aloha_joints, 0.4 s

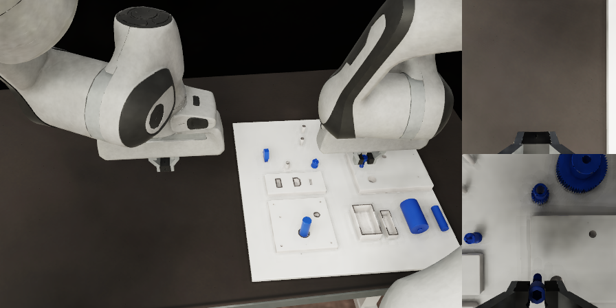R joints -7 15 -2 -148 1 163 38, 431 -323 69, -1 0 -100, -6 -100 0, 11. L joints -6 7 -18 -147 5 154 20, 409 56 129, 0 0 -100, -6 -100 0, 0. Camera -98 27 708, 66 -11 -74, -14 -99 2
[-0.112, 0.118, -0.321, -2.563, 0.079, 2.679, 0.346, 0.00, -0.128, 0.257, -0.033, -2.588, 0.023, 2.836, 0.657, 0.15]

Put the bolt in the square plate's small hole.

[-0.112, 0.118, -0.321, -2.563, 0.079, 2.679, 0.346, 0.00, -0.043, 0.136, -0.001, -2.763, 0.013, 2.900, 0.781, 0.00]
